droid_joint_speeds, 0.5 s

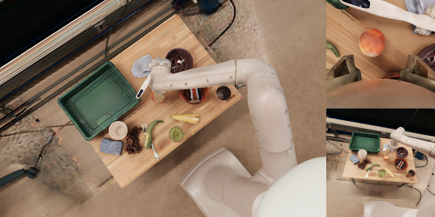R joints -6 49 55 75 -41 75 14, 589 -37 114, 1 1 -100, 60 -80 0, 120. Camera 398 120 1348, 9 -8 -99, -63 -78 1

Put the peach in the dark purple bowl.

[0.04, 0.06, -0.01, 0.01, -0.04, -0.05, 0.08, 0.26]
